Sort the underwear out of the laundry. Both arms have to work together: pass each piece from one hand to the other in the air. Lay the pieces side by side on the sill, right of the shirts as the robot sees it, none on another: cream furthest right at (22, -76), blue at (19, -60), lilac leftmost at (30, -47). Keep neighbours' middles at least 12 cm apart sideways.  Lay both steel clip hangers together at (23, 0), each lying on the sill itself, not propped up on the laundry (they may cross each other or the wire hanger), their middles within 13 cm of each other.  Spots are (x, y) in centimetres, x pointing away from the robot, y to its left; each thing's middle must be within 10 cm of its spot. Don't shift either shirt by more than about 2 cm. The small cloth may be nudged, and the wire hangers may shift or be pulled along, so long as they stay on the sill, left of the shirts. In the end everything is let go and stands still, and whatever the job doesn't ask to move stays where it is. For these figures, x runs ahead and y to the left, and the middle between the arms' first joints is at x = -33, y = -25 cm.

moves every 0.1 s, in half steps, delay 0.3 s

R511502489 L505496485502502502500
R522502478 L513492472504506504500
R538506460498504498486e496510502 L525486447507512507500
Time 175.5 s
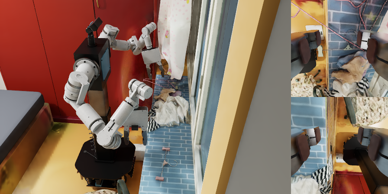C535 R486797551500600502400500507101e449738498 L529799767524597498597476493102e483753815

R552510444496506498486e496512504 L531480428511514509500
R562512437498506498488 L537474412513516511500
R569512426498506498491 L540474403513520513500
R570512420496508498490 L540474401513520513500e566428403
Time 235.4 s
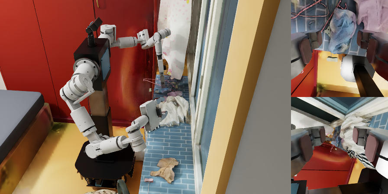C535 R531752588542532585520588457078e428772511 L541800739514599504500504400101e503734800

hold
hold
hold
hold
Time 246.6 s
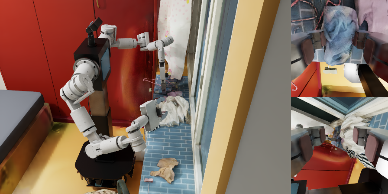C535 R531752588542532585520588457078e428772511 L544815736511599503490504401079e501739800

hold
hold
hold
hold
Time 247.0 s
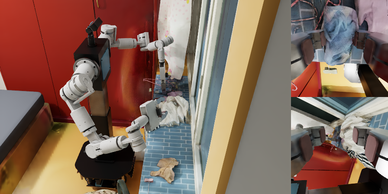C535 R531752588542532585520588457080e428772511 L544815736511599503490504401079e501739800

hold
L502502500500500500486
L500502500500500500486
L500504500500500500486
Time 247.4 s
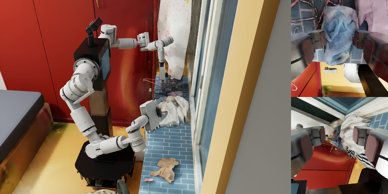C535 R531752588542532585520588457079e428772511 L544816736511599503490504401072e501740800

L502506500500500500488
L502506500500500500490
L500510500500500500490
L500510502500500500493
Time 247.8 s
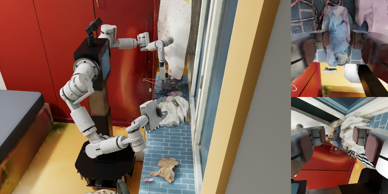C535 R531752588542532585520588457079e428772511 L545816736511599503490504401042e500740800

L500508502500500500490
L500508504e494512499
L500504502500500500489
L498504500498500500491
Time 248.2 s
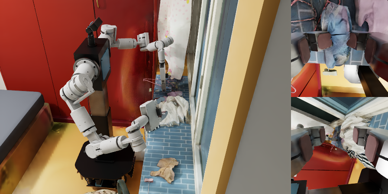C535 R531752588542532585520588457078e428772511 L545817736511599503490504401026e500741800

L500502498
hold
hold
hold
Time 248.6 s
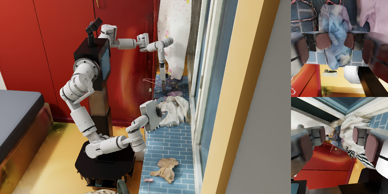C535 R531752588542532585520588457080e428772511 L545818736511599502490503401014e499742800

hold
hold
hold
hold
